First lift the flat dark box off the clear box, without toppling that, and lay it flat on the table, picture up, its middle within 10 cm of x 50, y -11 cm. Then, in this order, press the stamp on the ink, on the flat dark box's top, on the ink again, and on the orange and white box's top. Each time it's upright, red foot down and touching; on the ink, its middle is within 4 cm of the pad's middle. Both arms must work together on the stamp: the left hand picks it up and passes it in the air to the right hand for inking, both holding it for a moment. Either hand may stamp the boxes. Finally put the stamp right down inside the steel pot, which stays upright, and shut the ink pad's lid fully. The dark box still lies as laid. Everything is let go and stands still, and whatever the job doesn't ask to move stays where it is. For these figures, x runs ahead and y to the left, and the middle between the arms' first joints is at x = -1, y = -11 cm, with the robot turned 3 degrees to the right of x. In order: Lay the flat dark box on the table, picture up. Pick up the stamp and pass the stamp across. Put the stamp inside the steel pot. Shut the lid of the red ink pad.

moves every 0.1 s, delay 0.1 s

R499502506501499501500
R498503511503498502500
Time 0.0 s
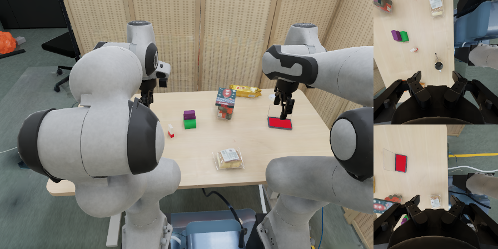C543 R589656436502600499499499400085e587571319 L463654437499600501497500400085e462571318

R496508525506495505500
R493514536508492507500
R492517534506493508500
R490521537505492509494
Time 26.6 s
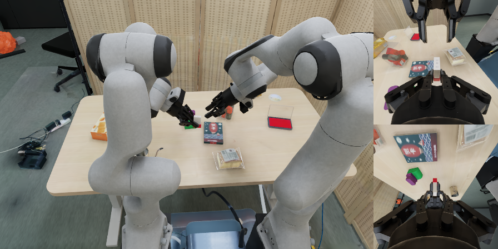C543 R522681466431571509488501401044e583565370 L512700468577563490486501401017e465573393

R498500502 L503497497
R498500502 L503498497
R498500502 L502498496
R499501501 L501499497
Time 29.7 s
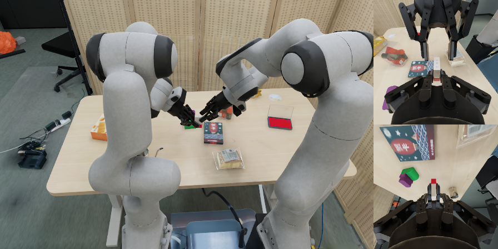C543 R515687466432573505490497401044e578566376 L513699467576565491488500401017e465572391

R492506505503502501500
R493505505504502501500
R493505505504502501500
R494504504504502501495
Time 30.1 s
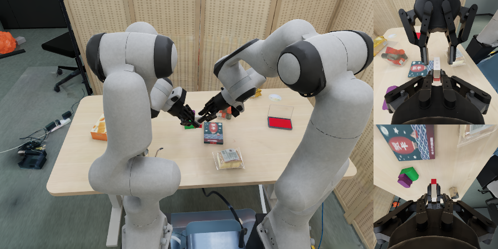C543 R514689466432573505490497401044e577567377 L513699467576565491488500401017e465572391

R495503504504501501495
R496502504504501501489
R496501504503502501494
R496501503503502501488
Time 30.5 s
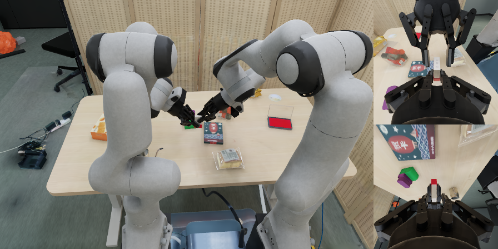C543 R513689466432573505490497401036e576567377 L513699467576565491488500401017e465572391

R496501503503502501494
R497501502503501501494
R499501501
hold
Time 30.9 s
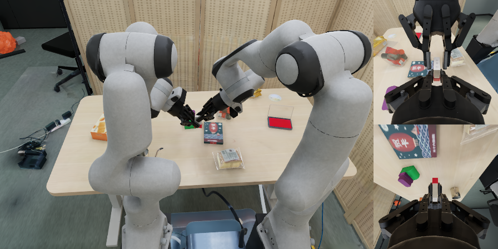C543 R512689467431572507489499401027e576567378 L513699467576565491488499401017e465572391

hold
hold
hold
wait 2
R501500499500500500473
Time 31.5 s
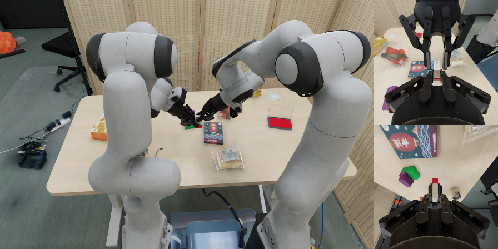C543 R512690467431572508489500401027e576567378 L513699468576565491488500401017e465572391

R500500499500500500473
R500500499500500500476
R500500499500500500487
R500500499500500500487
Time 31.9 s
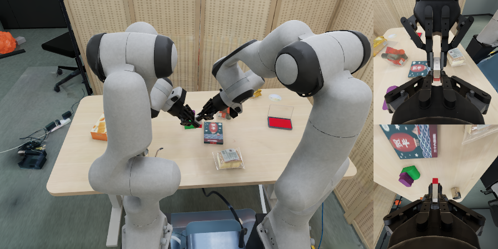C543 R512690467431572508489500401014e576567378 L513699468576565491488500401017e465572392

R500500499500500500487
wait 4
L500500499500500500531
L500500500500500500531
L500500500500500500531
L500500500500500500521
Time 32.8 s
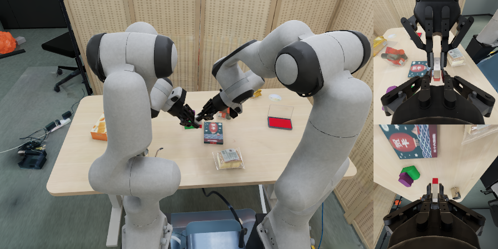C543 R512690467431572508489500401014e576567378 L513699467576564491488500401034e465572392

L500500500500499500508
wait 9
L495497501
L491494501
L478487501500498501500
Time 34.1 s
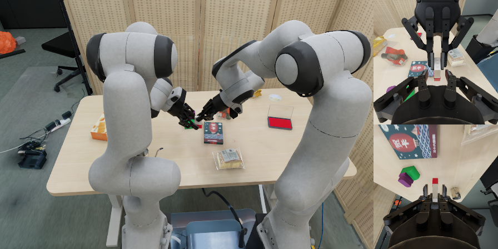C543 R512690467431572508489500401014e576567378 L512699468576564491488500401048e465572391

L467480500500497501500
L470479499
R504499502500501500490 L466476493500497501500
R507500503 L464475488499496502500
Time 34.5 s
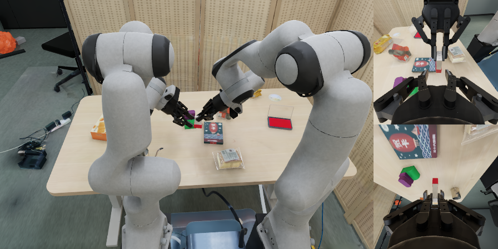C543 R512690467431572508489500401014e576567378 L504697470576565494492500400048e463571390

R510501503500502500490 L460476483498496503500
R519502505499504500490 L457478478498495503506
R527504506499505500490 L456480474498494503506
R534505507499506500490 L456482471498494503505
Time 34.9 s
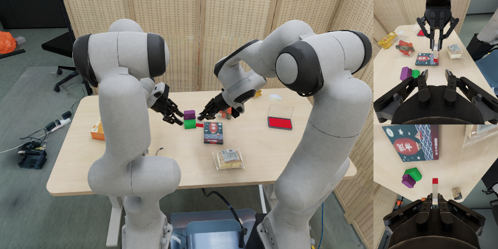C543 R515690469431572510486500401014e576567378 L492693468575566498497501400051e460569385

R527505503500504500490 L470485475498496503500
R531505503500505501490 L472485476498496503500
R534505503499505501490 L470486476498495503500
R541506505499507501490 L465486474497494503500
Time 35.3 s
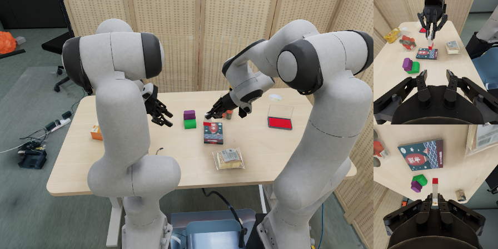C543 R525691473433572515480501402014e578567379 L481690464573568502502500400054e458566378

R533504503499505501490 L470487477498495502500
R534504503499505501490 L469486476498495502507
R535505503499505502490 L468486475498495502507
R539505504499506502490 L464486474498494503506
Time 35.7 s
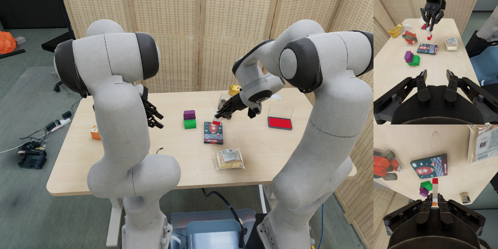C543 R537693476434573520472501404014e580567379 L470689459571570506508500400058e457565373

R531505502499504502490 L472487477498495502500
R533506503499505502490 L471486477498495502500
R534507505499505502490 L470486476498495502500
R539509507499506501490 L465486474498494503500
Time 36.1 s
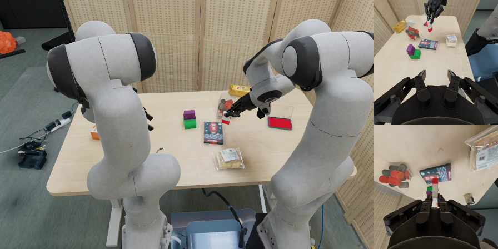C543 R548693479436573524466501406014e582567380 L459688455569572509514499401061e455564368

R531509505499505501490 L473487478498495502500
R532511506499505501490 L472486477498495502507
R534513507498505501490 L470486476498495502507
R539515509498506501490 L465486475498494502507
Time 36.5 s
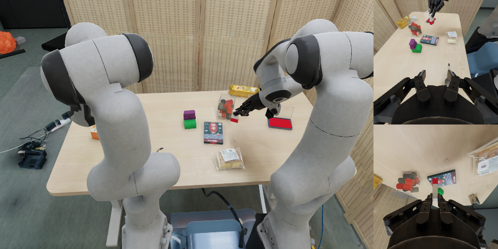C543 R559693481437572530459502409014e585567380 L448686450567573512519499402064e455564363

R532514508498504501490 L473488479499495502500
R533515510498505501490 L472487478499495502500
R535515513499505501490 L471488478498495502500
R540515516499506501490 L467487476498494502500
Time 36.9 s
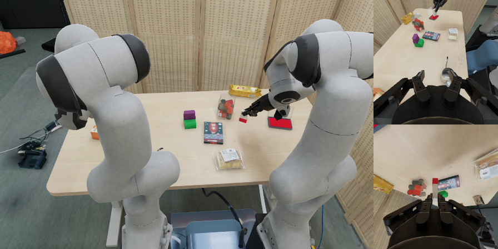C543 R571695483439572534452501412014e586568382 L438684446564575516525499403068e454563360

R532515514499504501490 L474488480498495502500
R534515514498505501490 L472486481498495502507
R536516515498505500490 L469486481498495502507
R540516517498506500490 L464485480498494502506
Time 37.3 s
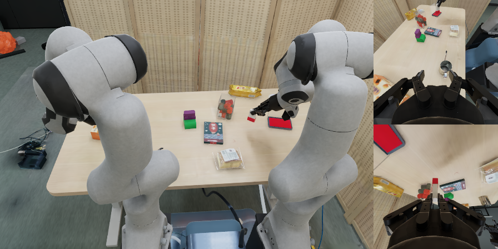C543 R582696486442572538446501416014e588569385 L428683441562576519531499405072e453563357

R532515514498505501490 L471486483498495502500
R534515514498505501490 L469486483498495502500
R536516515499505501490 L468486483498495502500
R541516516499506501490 L463485481498494502500
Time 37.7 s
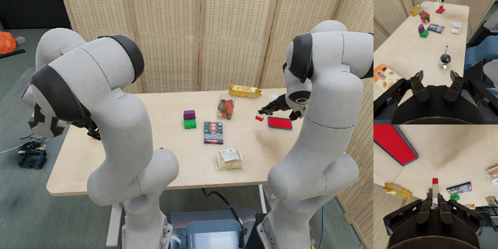C543 R593698490445572542440501420014e589571389 L417682436559578523536500407075e453563356

R533515514499504501490 L470487484498495502500
R535516514498505501490 L468487483498495502507
R537516515498505500490 L467488483497495502507
R541517517498506500490 L462488481497495502507
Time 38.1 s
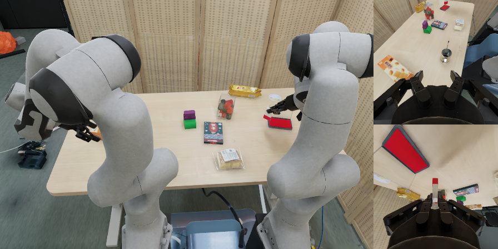C543 R604699493448571546435501424014e591573393 L407680432555579526542501409078e452563354

R533515514498505501490 L469490484497496501500
R534518514498505501490 L468491484497496501500
R535520514498505501490 L468494484496496501500
R533521514498505501490 L469496485496497501500
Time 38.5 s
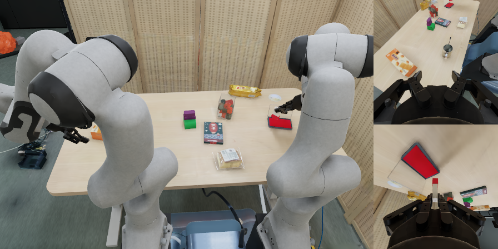C543 R616701496451572550430502429014e593576398 L397676427551580530547503412082e451564353

R528526512498504501490 L473497487496498501500
R522529511498503501490 L478499490496499500500
R514527508 L484500493496500500500
R507527506 L490500495496501499500
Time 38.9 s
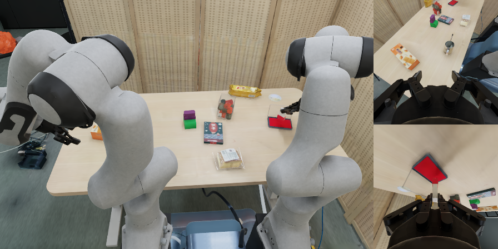C543 R624705499454572553426502433014e595579402 L390675424549581532551503414082e450564354

R503526505 L494501496497501499500
R500523505 L496501496497501499500
R500522504 L496500496497501499500
R499520504 L496500496497501500500
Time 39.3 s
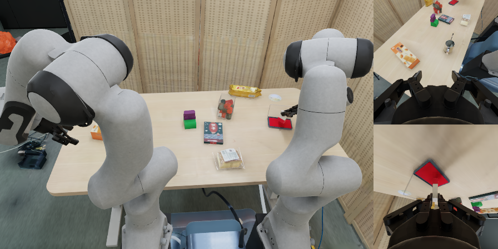C543 R626710499455572552425501434014e595582406 L389675424549581531552502414082e450564355

R500518503 L496500496
R500517503 L497500498
R500517503
R499516503
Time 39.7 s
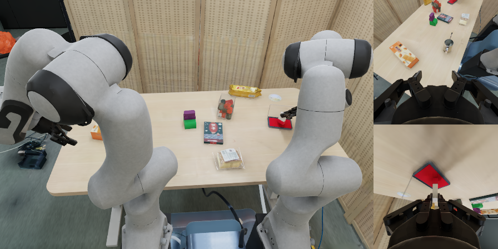C543 R626713499455572552425501434014e595584408 L388675423549582529551501414082e449564356

R499515503
R499513503
R499512503
R499511503
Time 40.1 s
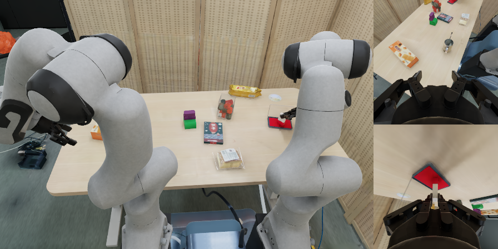C543 R626714499455572552425501434014e595584409 L388676423549582529551500414082e449564356

R499510503
R500510503
R500507502
R500506501
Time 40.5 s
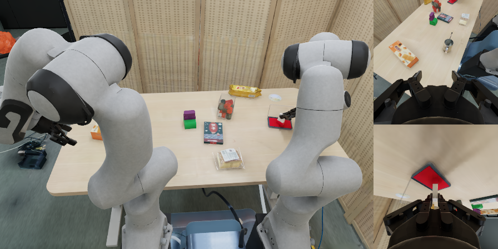C543 R625715500453571552426501433014e596586410 L388676423549582529551500414082e449564356

R500506499
R500506498
R500506498
R500506498
R500506498
R500506498
R500501498
R499495498
R491486496
R483477495
R470474492499499500490
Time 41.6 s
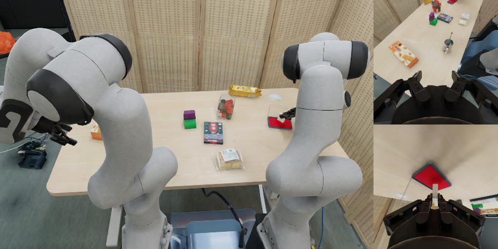C543 R625715501453571552426501432014e595586410 L388676423549582529551500414082e449564356

R458470488
R455470484498499500490
R451473480
R449476478
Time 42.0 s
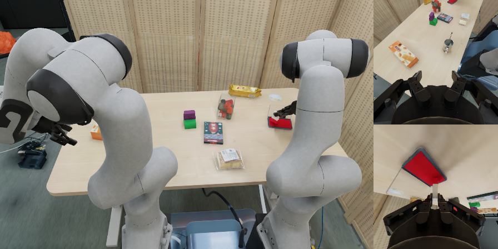C543 R616712501452571551428501430014e593583407 L388676423549582529551500414082e449564356

R448479477
R460481480499502501490
R461482480
R460482481499501501490
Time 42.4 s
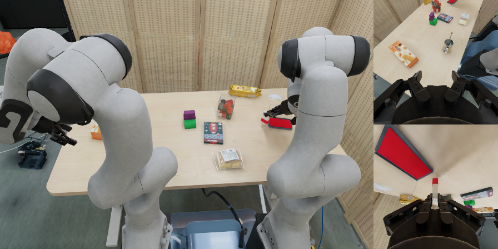C543 R602710498451572549429501429014e589579402 L388676423549582529551500414082e449564356

R455482480
R463482482
R461482481
R459481481500501500490
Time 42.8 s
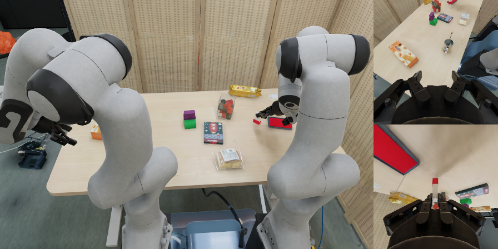C543 R591709496450572548430500428014e586577399 L388676423549582529551500414082e449564356

R455481480
R464482481
R463482481500500500490
R462482480
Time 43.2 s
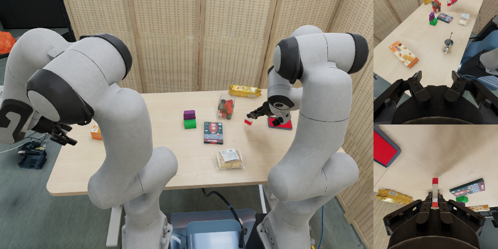C543 R579709494450572548430500428014e583575396 L388675423549582529551500414082e449564356

R457482480501500500490
R466483481
R464483480
R463483480501499499490
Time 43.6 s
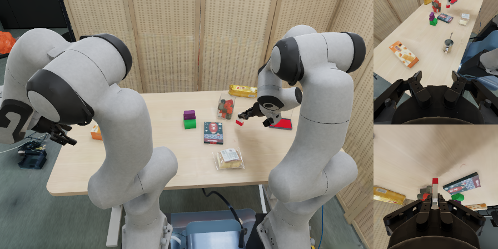C543 R567708492449572547431499428014e580574394 L388675423549582529551500414082e449564356

R459482479
R468483481
R467483481
R466483481501499499490
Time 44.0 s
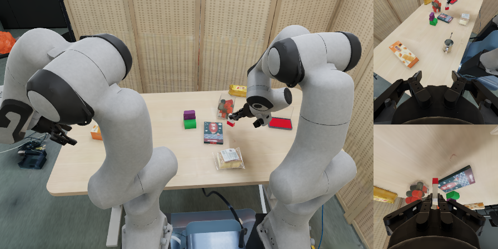C543 R555707490449572547432499427014e577573392 L388675423549582529551500414082e449564356

R461483480
R470483482
R469485483501499499490
R470487485
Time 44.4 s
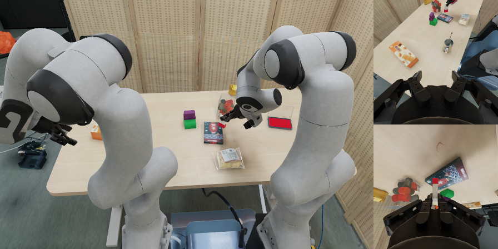C543 R543707486448572546433498426014e574573391 L388675423549582529551500414082e449564356

R475488487
R479495490502499498490
R485500492
R492502495
